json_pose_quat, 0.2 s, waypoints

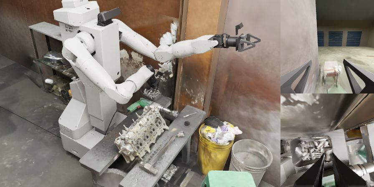R 322 304 110, 14 37 -92, 98 -21 6, 21. L 995 178 716, 98 -5 21, -5 -100 0, 89. Camera 1230 -1278 1305, -46 68 -56, 83 56 0
{"right": {"position": [0.322, 0.304, 0.110], "rotation": [0.103, -0.757, -0.621, -0.175], "gripper": 0.021}, "left": {"position": [0.995, 0.178, 0.716], "rotation": [0.020, 0.629, -0.016, 0.777], "gripper": 0.089}}

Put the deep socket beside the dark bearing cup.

{"right": {"position": [0.326, 0.300, 0.120], "rotation": [0.102, -0.757, -0.620, -0.179], "gripper": 0.000}, "left": {"rotation": [0.018, 0.631, -0.014, 0.775]}}
